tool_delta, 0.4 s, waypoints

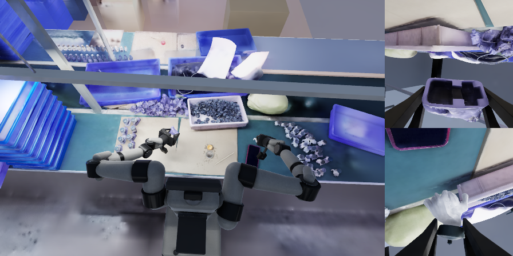R 416 1156 557, -16 75 65, -95 -30 12, 27. L -109 1148 592, 54 45 72, -82 10 56, 60. Camera 1290, 0 88 48, 100 0 0

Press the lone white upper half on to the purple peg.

R496510497496499496481 L500496495517485518480
